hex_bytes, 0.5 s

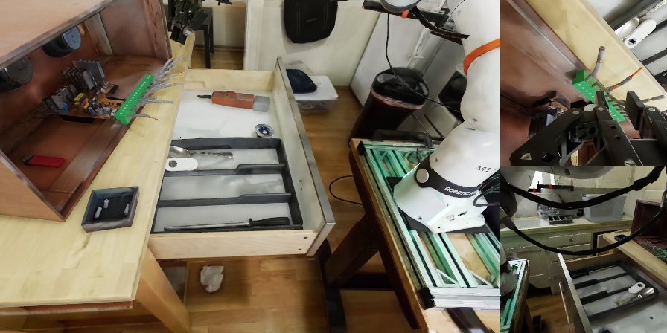R -187 279 727, -36 81 -46, 78 -1 -62, 27. Camera 414, 4 74 67, 100 -6 0

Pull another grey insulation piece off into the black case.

7FC7F67F1800800800B22
